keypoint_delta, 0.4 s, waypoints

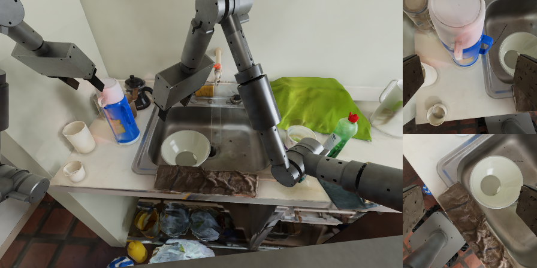R -83 342 445, -33 91 27, 64 0 77, 78. L -358 313 530, 8 87 48, 99 0 -16, 78. Base. Head -6 45. Camera 657, -1 71 71, 100 1 0

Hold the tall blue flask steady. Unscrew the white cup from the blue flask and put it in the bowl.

R500500500500500499500500500 L500500500500500500500500500 B520495504
